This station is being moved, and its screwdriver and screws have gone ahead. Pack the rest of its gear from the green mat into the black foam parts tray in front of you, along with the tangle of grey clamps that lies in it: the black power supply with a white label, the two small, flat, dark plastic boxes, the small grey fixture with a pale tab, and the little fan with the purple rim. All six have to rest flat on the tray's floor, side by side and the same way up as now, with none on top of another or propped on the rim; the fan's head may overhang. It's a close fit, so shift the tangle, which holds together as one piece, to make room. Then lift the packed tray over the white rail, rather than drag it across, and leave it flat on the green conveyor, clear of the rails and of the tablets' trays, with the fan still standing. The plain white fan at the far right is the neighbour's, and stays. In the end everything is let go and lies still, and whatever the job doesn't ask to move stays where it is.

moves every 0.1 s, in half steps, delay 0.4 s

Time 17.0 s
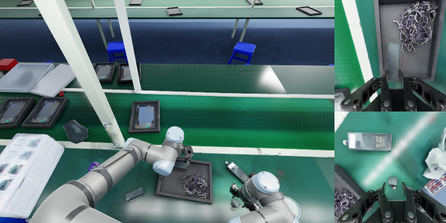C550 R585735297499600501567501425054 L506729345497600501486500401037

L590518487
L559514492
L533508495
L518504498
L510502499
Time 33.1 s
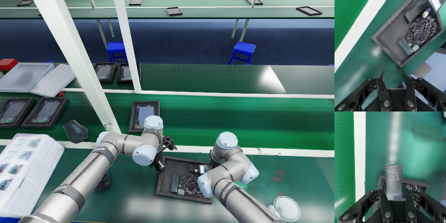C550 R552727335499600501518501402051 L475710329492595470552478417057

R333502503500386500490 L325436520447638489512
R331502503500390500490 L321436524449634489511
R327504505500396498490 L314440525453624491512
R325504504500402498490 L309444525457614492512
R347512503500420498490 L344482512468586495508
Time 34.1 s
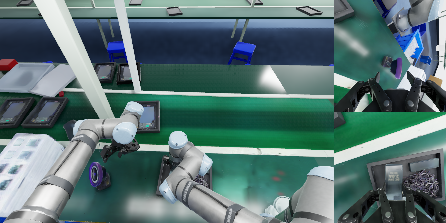C550 R504728336499600500596501474051 L422694335451580465439440449084

R492502501 L496504500
R496502502
hold
hold
hold
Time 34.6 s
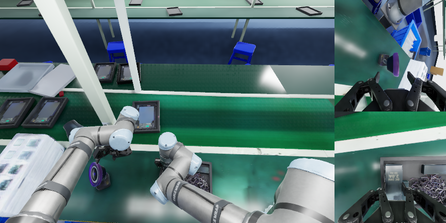C550 R497729336499600500599501485051 L417697334448579466435438456085

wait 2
R502508496 L490516497500492500500
R503518494 L479530492500484500500
R503528494 L467548485500484500500
R503536492 L460560478500486500500
R503540494 L460562474500490500500
R502540496 L462558474
R500532498 L468552475
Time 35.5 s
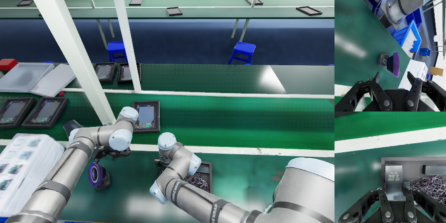C550 R496730336499600500599501485051 L415699333449579465436438454085

R500522498 L472546477
R500512498 L476540481
R502508498 L480534484
R502504498 L485524488500500500480
L489516493500500500480
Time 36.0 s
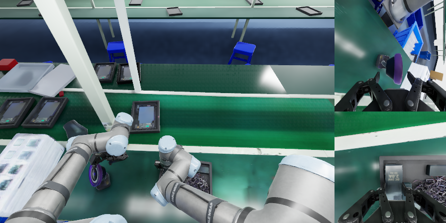C550 R496736335499600500599501485051 L410708330451579463438438451085

L494506495500500500460
L498500498500500500460
L500498500500500500460
L500496500500500500460
L500496500500500500460
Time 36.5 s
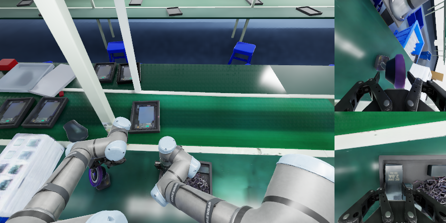C550 R496737335499600500599501485051 L407712328451579463438438451068

L500496500500500500460
L500496500500500500460
hold
hold
hold
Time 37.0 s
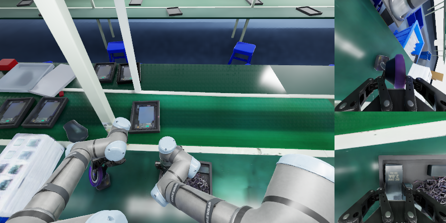C550 R497737335499600500599501485051 L407712328451578462438438452052

hold
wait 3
R500500500500500500514 L500478500
R500500500500500500509 L500454500
R500474500500500500509 L526430505
R500450500500500500509 L551412509
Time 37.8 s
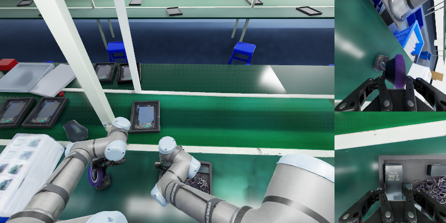C550 R497737335499600500599501485051 L407711328451579462438438451052

R508418501500512500500 L593422517
R518396502500522500500 L628438523
R563408512500550500489 L652458526
R608428521500576500489 L668476529
R644458529500600500483 L676488530
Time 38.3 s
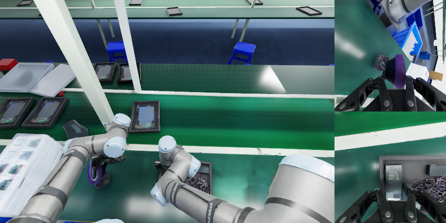C550 R496733335499600500599501485060 L411703329451579462438438451052

R666482533500618500483 L680494530
R675498534498630500487 L682496531
R678508532498638500489 L682498529
R680512532498640500488 L682500529500490500490
R680514532500642500489 L682500529500478500490
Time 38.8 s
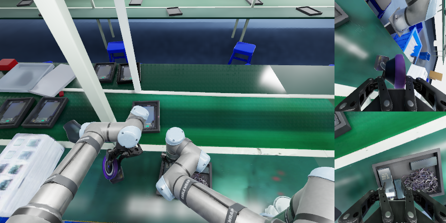C550 R512721339499600501584501446046 L437698334451579463438438451052

R683516535500636500487 L682500529500458500490
R687516535500630500488 L680500526498440500490
R666516531500606500490 L678500526498422500490
R644516527498582500491 L676500526498410500490
R601514516498554498500 L674500526498404500490
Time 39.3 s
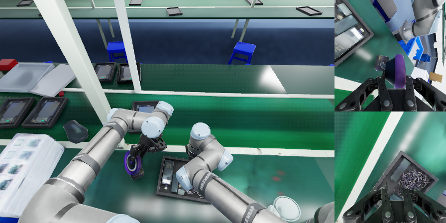C550 R538722344499600501527501404033 L465697338454579459442439446052

R563512508498532498500 L674500528498400500490
R534508505500518500500 L674500528498402500490
R518506502500508500500 L676502530498406500490
R508504501 L654508526498422500490
R504504498 L630516523498438502490
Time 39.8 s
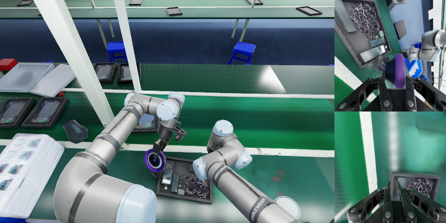C550 R557724348500600501488501401023 L488697342475579444468439428052

R502504498 L589514515498460502490
R500504498 L557512510500476500490
L532508505500488500490
L516506502500494500490
L508504501
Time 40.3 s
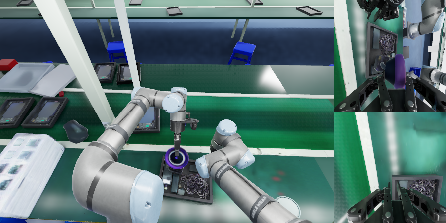C550 R559724348500600501485501401023 L511698346500579438500438421052

L504504500
L502504500
hold
hold
hold
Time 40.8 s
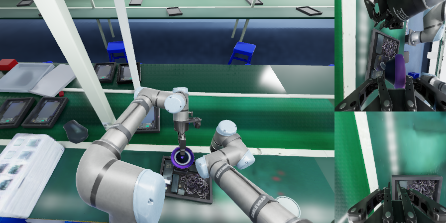C550 R559725348500600501484501401023 L515699346503579438505438421052

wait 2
L500500504
L497500510500498500490
L497510510
L497518510
L497528508
L500534504
L500538502
L500538500
